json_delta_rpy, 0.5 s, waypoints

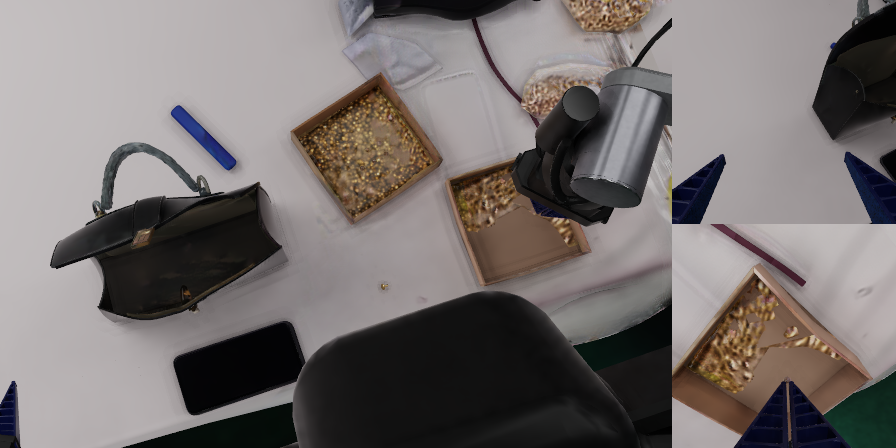R 235 -292 67, 0 0 -100, -72 -70 0, 5. L 240 408 198, 74 -33 -59, -40 -92 2, 103. Camera 140 18 1096, 15 -5 -99, -32 -95 0

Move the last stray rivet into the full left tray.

{"right": {"position": {"x": 134.8, "y": 118.1, "z": 0.5}, "rotation": {"roll": 2.6, "pitch": -15.2, "yaw": 17.5}, "grip": 0.00}}
